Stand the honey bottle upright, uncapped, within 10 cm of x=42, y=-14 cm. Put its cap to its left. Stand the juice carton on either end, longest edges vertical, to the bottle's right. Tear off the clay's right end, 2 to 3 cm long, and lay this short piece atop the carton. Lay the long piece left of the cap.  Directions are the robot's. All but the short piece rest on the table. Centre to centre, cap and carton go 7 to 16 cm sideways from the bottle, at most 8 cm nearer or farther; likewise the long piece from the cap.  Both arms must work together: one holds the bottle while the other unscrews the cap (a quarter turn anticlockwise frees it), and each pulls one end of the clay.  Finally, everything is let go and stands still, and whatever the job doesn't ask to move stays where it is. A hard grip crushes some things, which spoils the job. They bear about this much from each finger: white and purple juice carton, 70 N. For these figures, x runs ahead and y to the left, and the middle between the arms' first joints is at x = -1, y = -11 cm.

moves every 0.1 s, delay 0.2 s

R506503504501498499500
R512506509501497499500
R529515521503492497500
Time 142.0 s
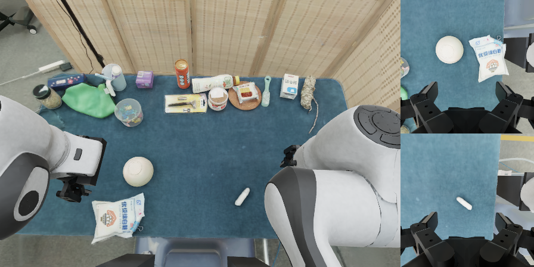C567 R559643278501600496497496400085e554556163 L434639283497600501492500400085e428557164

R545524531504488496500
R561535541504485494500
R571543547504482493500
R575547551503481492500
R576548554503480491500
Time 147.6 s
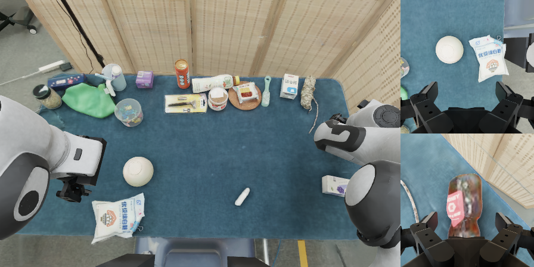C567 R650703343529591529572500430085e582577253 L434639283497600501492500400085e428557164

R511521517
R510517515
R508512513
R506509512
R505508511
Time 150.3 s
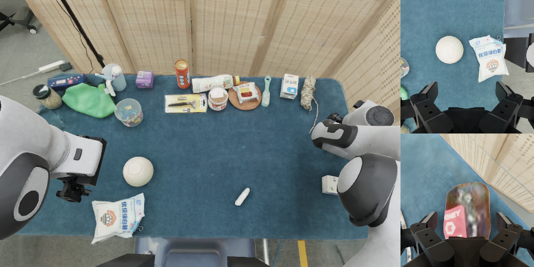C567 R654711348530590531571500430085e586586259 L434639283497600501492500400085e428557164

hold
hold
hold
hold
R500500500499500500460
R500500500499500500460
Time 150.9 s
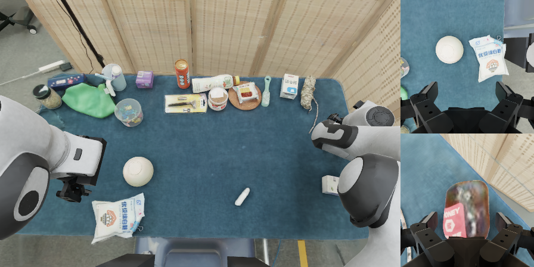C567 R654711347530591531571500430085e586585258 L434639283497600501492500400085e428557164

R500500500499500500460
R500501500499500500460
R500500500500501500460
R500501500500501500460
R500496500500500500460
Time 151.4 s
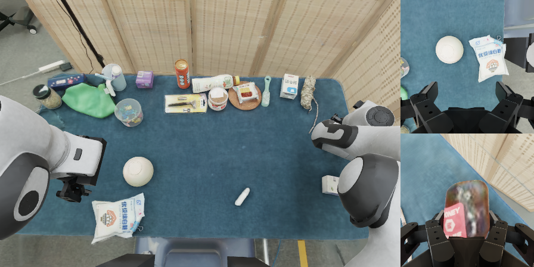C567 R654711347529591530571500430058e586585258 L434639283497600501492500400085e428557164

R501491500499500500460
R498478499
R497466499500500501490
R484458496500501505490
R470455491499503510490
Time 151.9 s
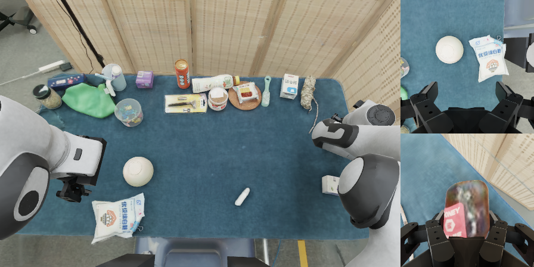C567 R653709347529591529571500430058e585583256 L434639283497600501492500400085e428557164

R447463483498505518490
R429472478498506524490
R417480473496507528490
R412485470495507529490
R412487469494507529490
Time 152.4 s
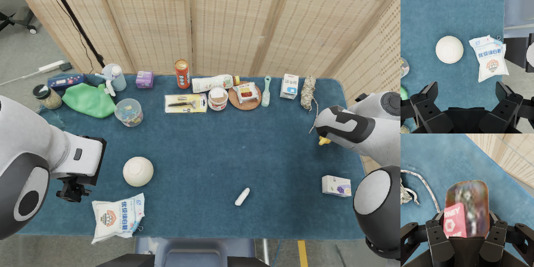C567 R638699345513596525566510425058e582573249 L434639283497600501492500400085e428557164

R413487470493508528490
R414487471492508528490 L505501502500503500481
R415487472492508528490 L510502503500506500481
R415487473490509528490 L523505508500515500484
R416487474489509527490 L536509513499523500494
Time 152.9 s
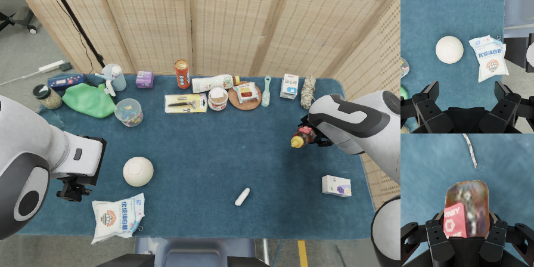C567 R603696334478596514551524417058e579565241 L434639283497600501491500400077e428557165

R416487475488509527490 L550513520499532500500
R416488476487509527490 L560516524498538499500
R416488476486509526490 L566518527497541499500
R417488477485508526490 L568518529497543499500
R417488478484507526490 L568519530497543499500
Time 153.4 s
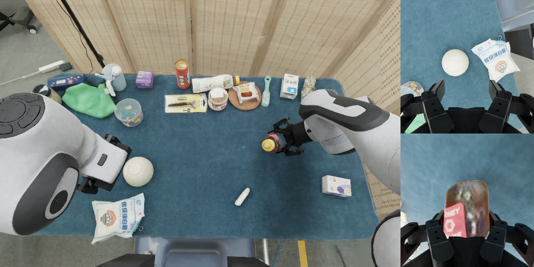C567 R568694324445584502533524409058e576562238 L447642287497600502460501408066e425554170

R417489479483507526490 L568519530497543499500
R418493481482506525490 L567519530497543499500
R419497483482505525490 L568519530497543499500
R430507488484504521490 L568518530497543499500
R442515492486504518490 L569519530497543499500
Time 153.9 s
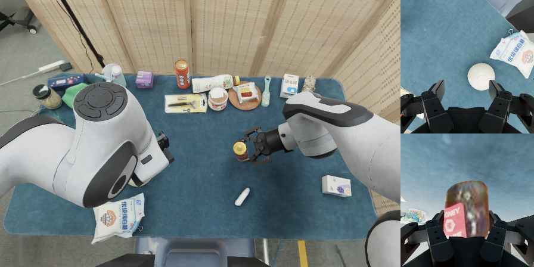C567 R536690314421561489521511403058e574563240 L470647295497600502418499442066e426549188

R463524499491504513490 L569519530497543499500
R479529504494504509490 L569520530497543499500
R491527509498503506490 L568520529497542499500
R498525515500503504490 L566520529498540499500
R500521517502503503490 L558521525498533499500
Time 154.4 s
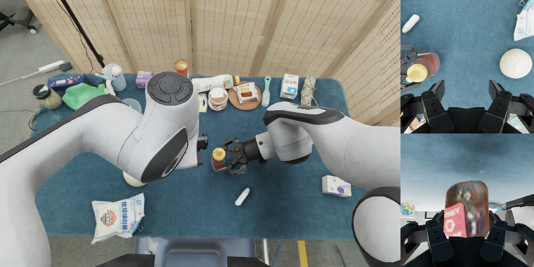C567 R517696306412544482519497402058e577570248 L495653304498600501400498498066e435549208

R502518517503502502490 L551521522499526499500
R502515516504502502490 L541521516499517499500
R501513515504502501490 L533520512499511499500
R501511514504501501490 L526518509500506500500
R500510513503501501490 L522516507500504500500
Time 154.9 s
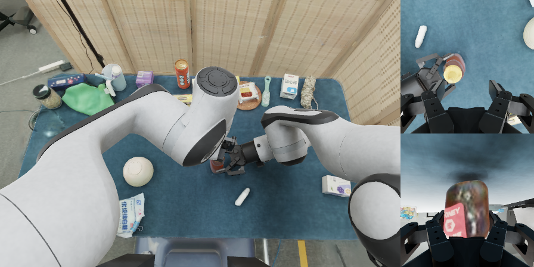C567 R517701307411543482518496402058e579574252 L511659308500600500404500527066e443551220

R501508513503501501490 L517513507
R501507513503501501490 L513510506
R501507513503501501490 L509507506
R501506512503501501490 L507505505
R501506512503501501490 L506504505
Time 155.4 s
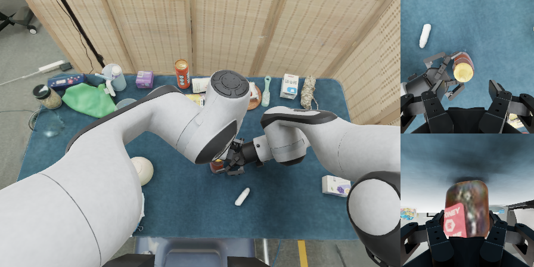C567 R517702307411542483518497402058e579575253 L517663309500600499405501530066e447553224

R501506510503501501490 L505504505
R501505508 L505504504
R500503504 L505504504
R499501502 L505504503
L504504503
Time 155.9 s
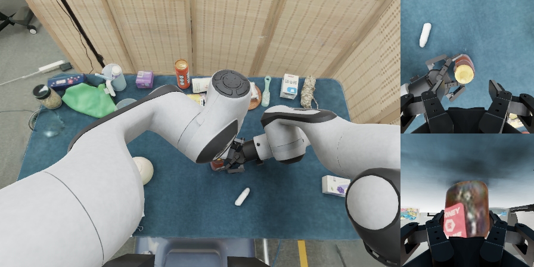C567 R517704310411542484517500402058e580577254 L517663310500600499405500531066e447554225

L502502502
hold
hold
hold
L499499499
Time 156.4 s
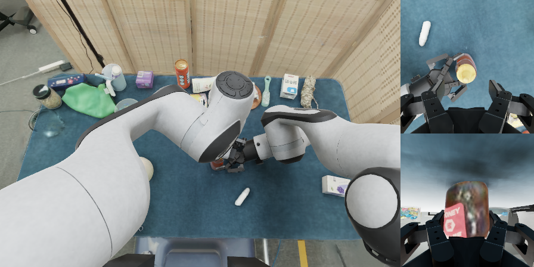C567 R517704311411542485517500401058e580577254 L519664311500600499405500532066e448554226

L498499499
L498499499
L498499499
L498499499
L498499499
L498499499
L498499499
L498499499
L498499499
L498499499
L498499499
L498499499
L498500499
L498500498
L498501498
L498501498
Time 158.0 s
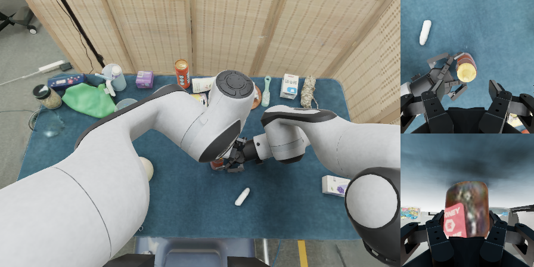C567 R517704311410542485517500401058e580577255 L519664311500600500405500532066e448554226

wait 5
L501503501
L501506501
L501513501
L502520502
L504527503
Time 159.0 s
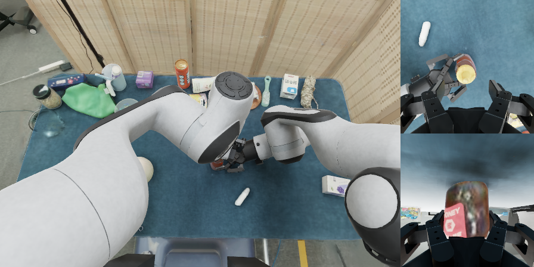C567 R517704311410542485517500401058e580577255 L518664310499600499405500531066e448554226

L506534505
L506535506
L507535506
L507530506
L506526506
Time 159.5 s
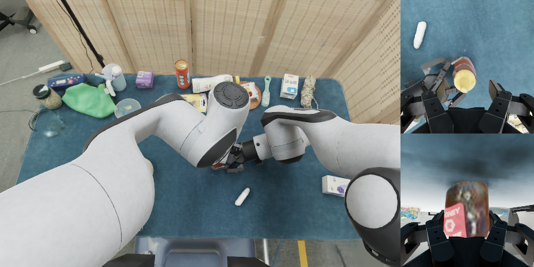C567 R517704310410542485517500401058e580577254 L517672309499600499405499532066e449555228

L506519506
L506515506
L506510506
L506508506
L505506505
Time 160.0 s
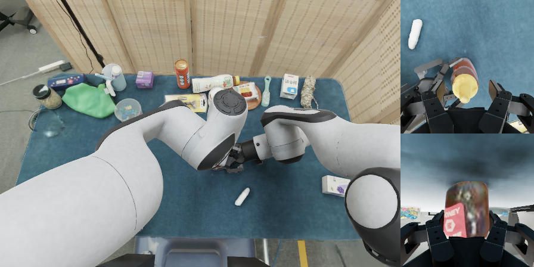C567 R517704310411542485517500401058e580577254 L518679309499600499405499532066e451557232

L505506505
L505506505
L505506505
L505506504
L504505503
L503503503
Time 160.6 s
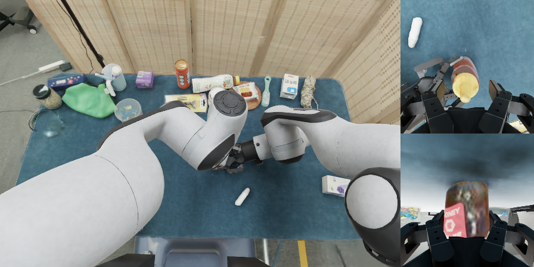C567 R517704310411542485517500401058e580577254 L518679310499600499405500532066e451557232

L503500502
L502498502
L502498502
L502498501
hold
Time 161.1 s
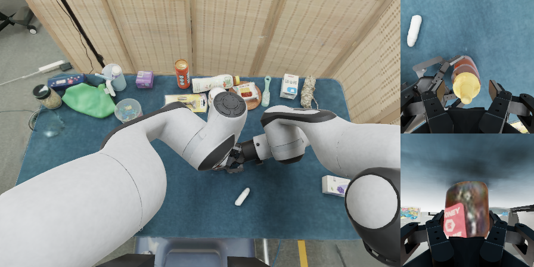C567 R517704310411542485517500401058e580577254 L519681310500600500405500531066e452558233

hold
hold
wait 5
L499499499500500500460
L499499500500500500460
L499499500500500500460
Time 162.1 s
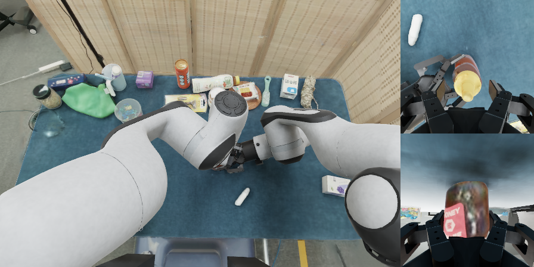C567 R517704310411542485517500401058e580577254 L519681311500600500405500531064e452558233

L499500500500500500460
L499500500500500500460
L500500500500500500462
L500500499500495500462
L500500500500491500462
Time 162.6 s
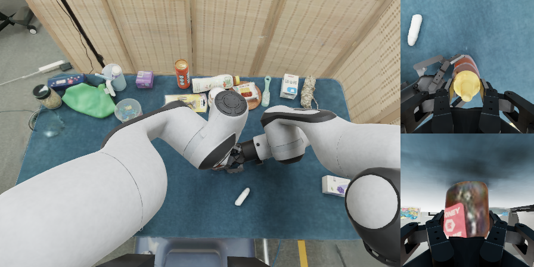C567 R517704310411542485517500401058e580577254 L519680311500600500405500532038e452558233

L500500500500479500490
L500500499500470500490
L500499500500459500490
L500499500500451500490
L500499500500446500490
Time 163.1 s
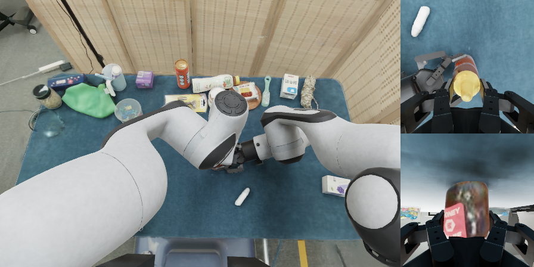C567 R517704310411542485517500401058e580577254 L519680311499600500401500511038e452558233

L500499499500444499490
L500498499500444499490
L500498499500443499490
L500498499500443499490
L500498500500442498490
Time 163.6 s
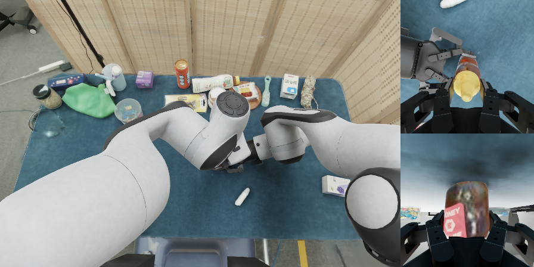C567 R517704310411542485517500401058e580577254 L519680311499600500416499446038e453558232

L500497500500444498490
L500496500500445498490
L500493500500454498490
L500491500500461498490
L500486500499474498490
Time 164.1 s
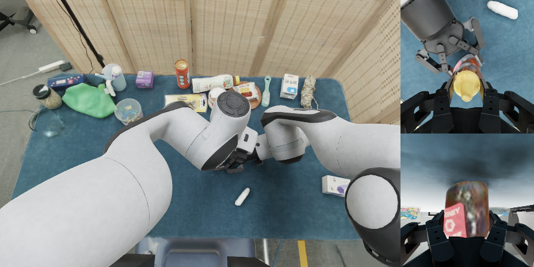C567 R517704310411542485517500401058e580577254 L519680311498600500476500403038e454558231

L499482500499484498490
L499478500499491498490
L500476500500495498490
L499479499500497498490
L499484497
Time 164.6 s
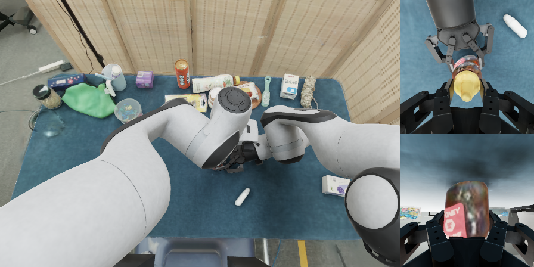C567 R517704310411542485517500401058e580577254 L519675311499600500498500400038e453557230

L499490495
L500494495
L500496495
L500496495
L500496496
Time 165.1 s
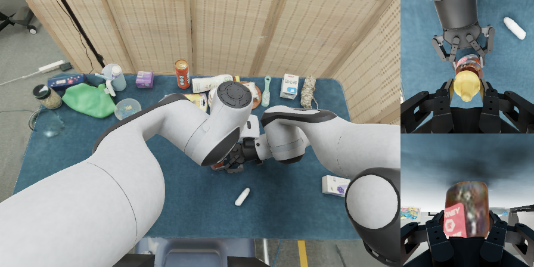C567 R517704310411542485517500401058e580577254 L519672312499600501499501400038e452556229

L500496496
L499497497
L499498497
L498500498
L498501498
L498502498
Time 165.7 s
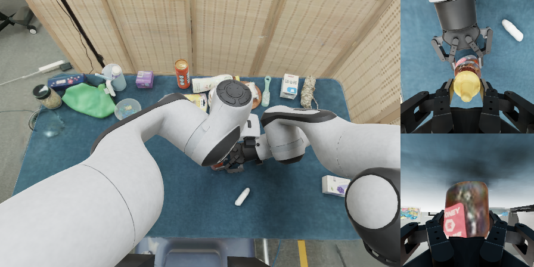C567 R517704310411542485517500401058e580577254 L519671311500600500500500400038e452556228

L499502499
hold
hold
hold
hold
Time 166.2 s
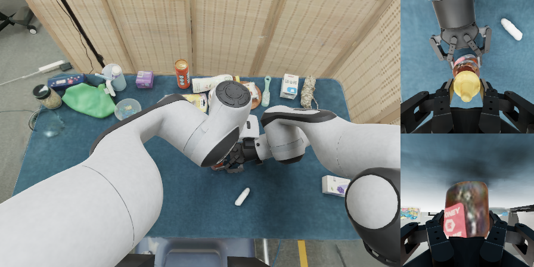C567 R517704310411542485517500401058e580577254 L519672310500600499500499400038e452556228

L494501501
L487502502
L469504503
L454506505
L441513506
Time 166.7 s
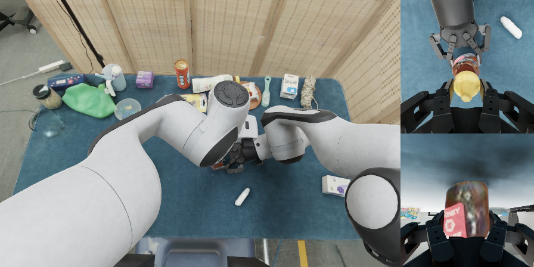C567 R517704310411542485517500401058e580577254 L517672310499600499499499400038e451555227

L434518506
L445528504
L458537502
L478548500
L492557500
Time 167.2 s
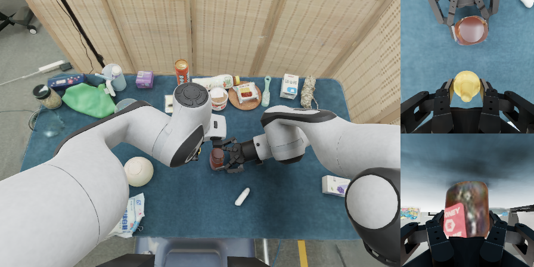C567 R517704310411542485517500401058e580577254 L497678313499600499500499400038e446554226

L501562502
L504565505
L505560507
L505554507
L505542508
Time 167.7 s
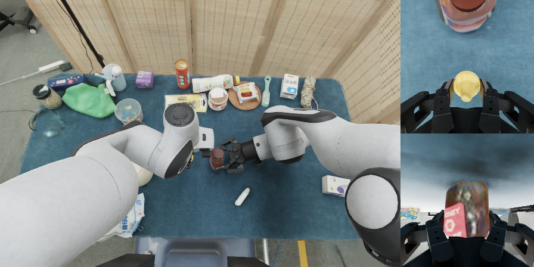C567 R517704310411542485517500401058e580577254 L491698311500600500500500400038e450557233

L506533509
L506524510
L507519510
L507515511
L507514510
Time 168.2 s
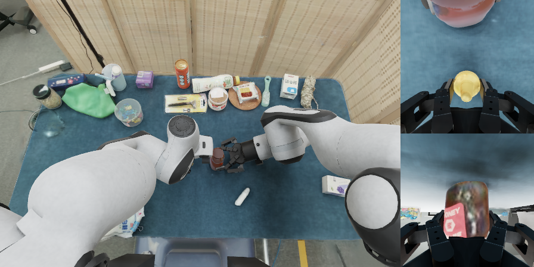C567 R517704310411542485517500401058e580577254 L491708310499600500500500400038e455562240

L507512510
L507512509
L507510509
L507509509
L507509509
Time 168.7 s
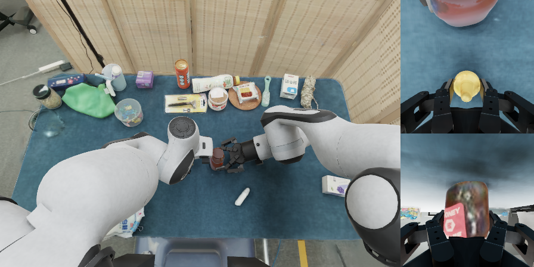C567 R517704310411542485517500401058e580577254 L491710310499600500500500400038e456563241

L507508509
L506508508
L504507506
L502504504
L501501501
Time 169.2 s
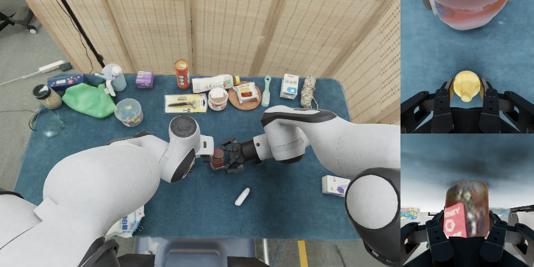C567 R517704310411542485517500401058e580577254 L492712312500600500500500400038e456564243

hold
L500498499
L500498499
R501500500500500500527 L500497499500500500528
R501500500500500500527 L500497499500500500528
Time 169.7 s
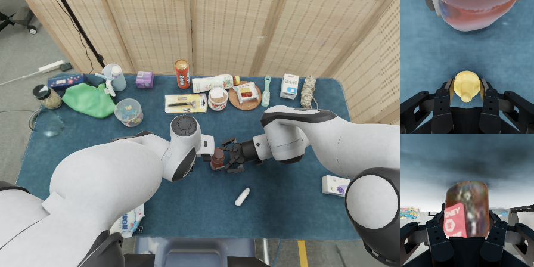C567 R517704310411542485517500401058e580577254 L493713313500600500500500400038e457566244

R501500500500500500527 L500497499500500500528
R499498502500501500520 L500498499500500500520
R502493505500501501511 L499493498500500500512
R505490506 L499489498
R515482508 L499475498
